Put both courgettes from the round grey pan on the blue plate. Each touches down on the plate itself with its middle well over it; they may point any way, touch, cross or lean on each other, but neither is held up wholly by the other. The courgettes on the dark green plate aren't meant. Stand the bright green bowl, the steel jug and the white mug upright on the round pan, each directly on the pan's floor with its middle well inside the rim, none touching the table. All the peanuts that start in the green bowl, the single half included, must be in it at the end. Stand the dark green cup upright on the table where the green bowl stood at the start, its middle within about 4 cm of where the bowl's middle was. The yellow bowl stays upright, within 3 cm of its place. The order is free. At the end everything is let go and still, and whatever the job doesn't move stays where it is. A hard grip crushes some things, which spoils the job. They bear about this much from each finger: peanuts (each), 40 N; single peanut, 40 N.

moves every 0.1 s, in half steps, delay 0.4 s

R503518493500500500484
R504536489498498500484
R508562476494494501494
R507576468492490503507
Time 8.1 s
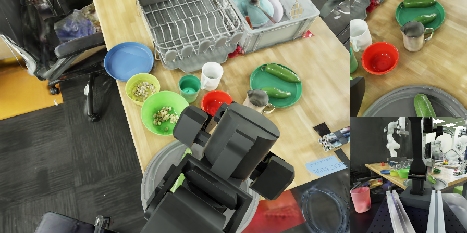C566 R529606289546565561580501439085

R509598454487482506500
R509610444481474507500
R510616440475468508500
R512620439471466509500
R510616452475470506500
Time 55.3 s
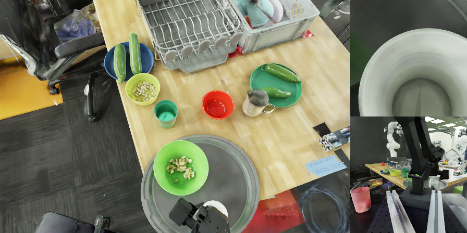C566 R527675257545571554577500437079

R497452507500506500500
R494422515498510502500
R509422555499516504500
R527434593501518504500
R540460621502518502500
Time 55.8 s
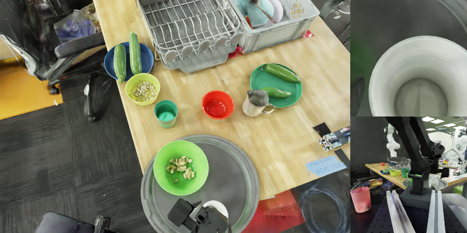C566 R526671257545571554577500436086

R545484624500516502500
R545496628500514502500
R549496626501516504500
R547494628501516504500
R547494628498514502500
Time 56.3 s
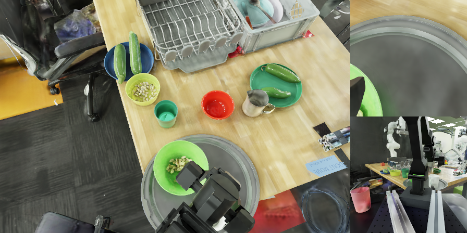C566 R532657276550573546568500426086

R547496626498514502500
R547496626500514502500
R545500616501514504500
R544502606501514504500
R541510587498514502500
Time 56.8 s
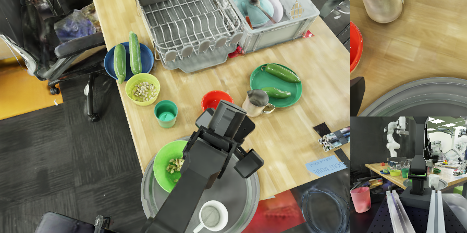C566 R544657307554575538558499419086

R536514571498512502500
R528516548498510502500
R523520531500510502500
R512512514
R505504503
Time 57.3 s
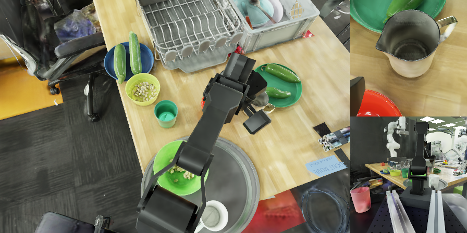C566 R555659333557576531548499412086

hold
hold
hold
hold
R511512506
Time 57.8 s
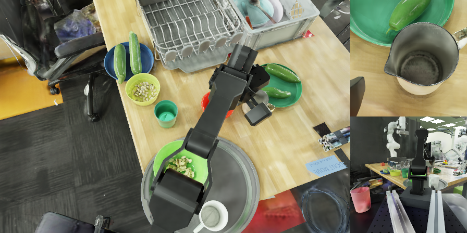C566 R559662338558577527543500410086

R522526513
R533538517
R537544518
R533542517
R529534514
R522524511
R516518510
R507512505
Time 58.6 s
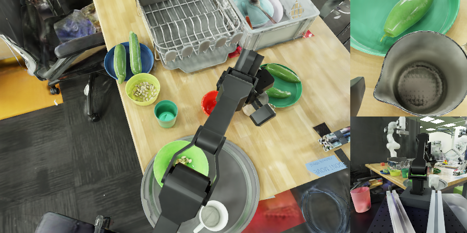C566 R566670341558577527543500409086

R502506502
hold
hold
R500500500500500500494
R500500500500500500494
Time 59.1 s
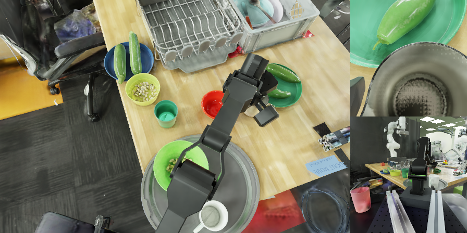C566 R570675343558577527542500409086

R500500500500500500488
R500500500500500500488
R500500500500500500488
R500500500500500500488
R500500500500500500494
R500500500500500500488
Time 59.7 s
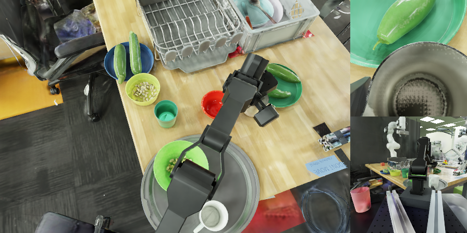C566 R570675343558577527542500409071

R500500500500500500488
R500500500500500500494
R500500500500500500488
R500500500500500500494
R500500500500500500494
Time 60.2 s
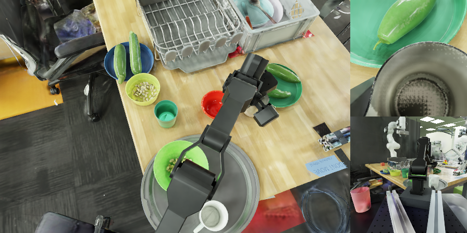C566 R570675343558577527543500410063

R495486493500500500494
R492470487500500500504
R484458466
R477450447
R465462421500498500500
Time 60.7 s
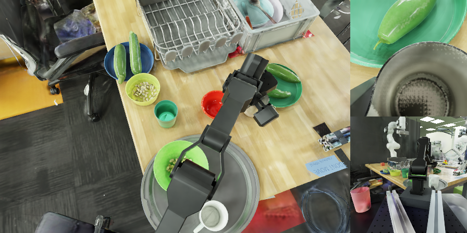C566 R569675343558577527543500410063

R459470401
R455482384498498500500
R452490378
R449494375500496498500
R451496372
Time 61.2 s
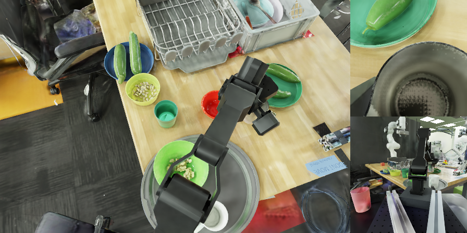C566 R563665330558577527543500410063

R454500380
R457504389500498500500
R463510411
R470516426500496500500
R482522450
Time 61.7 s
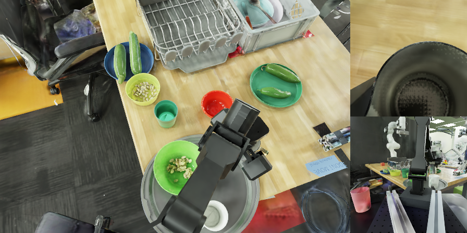C566 R551662299557577528545499411063

R489528471
R496516490
R497504496
hold
hold
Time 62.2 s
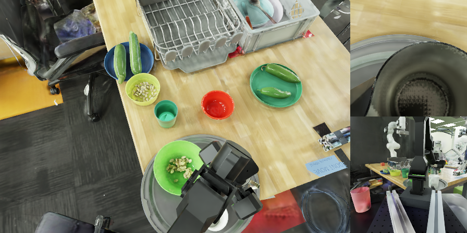C566 R544665280556577529547499412063

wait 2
R502514502
R502530502
R500536500
R500534500
R500526500
R500522500
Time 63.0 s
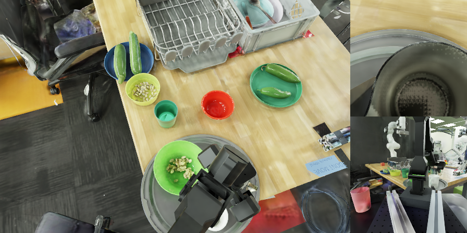C566 R544668280557577530547500412063

R500512500
hold
R498504498
hold
R498504500
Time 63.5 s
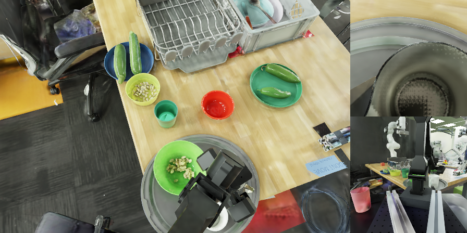C566 R544675280557577530547500412063

R500504498
hold
R500496498498500500523
R496490499498500500523
R495488497498500500515
R498482500
R500480500
R498482498
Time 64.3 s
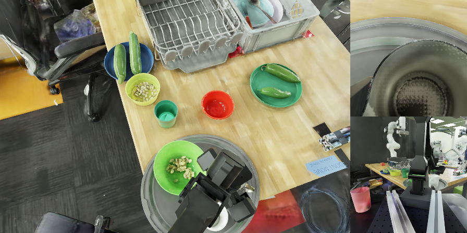C566 R543675279556577529547499412079

R491458493
R482432489500500502500
R479414483499500504500
R477412482499500504500
R483422481497500507500
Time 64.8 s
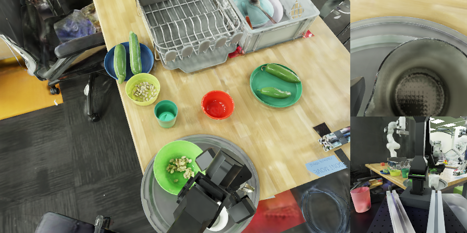C566 R542671279556578529547499412085

R487434480495500509500
R491452481494500511500
R493466485494500511500
R497480492495500507500
R500490498
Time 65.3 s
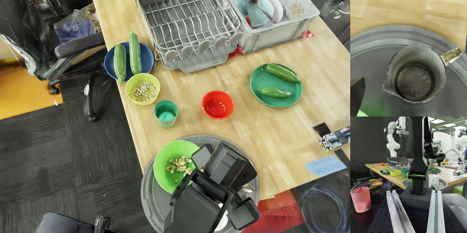C566 R538653274553581527547498412085

hold
hold
hold
hold
hold
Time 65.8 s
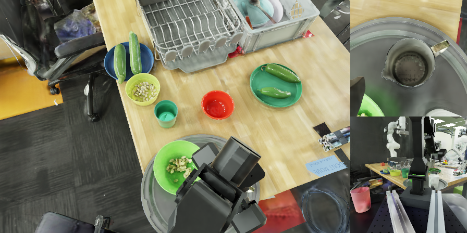C566 R536647272547585523547498412085

hold
hold
hold
hold
hold
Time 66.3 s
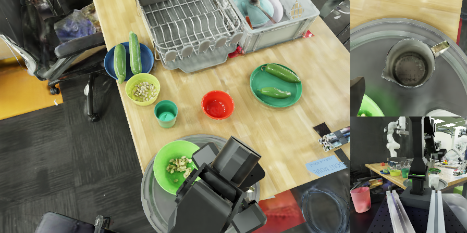C566 R536647272547585523547498412085

hold
hold
hold
hold
hold
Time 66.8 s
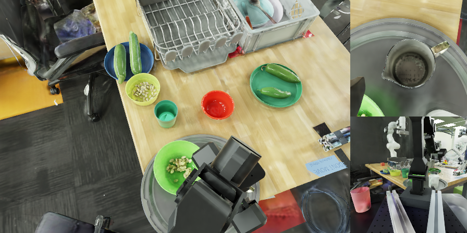C566 R536647272547585523547498412085

hold
hold
hold
hold
hold
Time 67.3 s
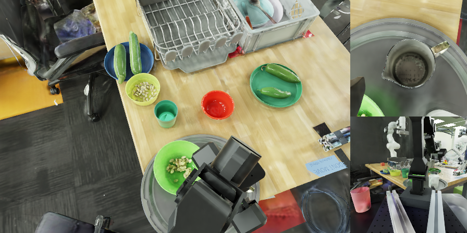C566 R536647272547585523547498412085

done
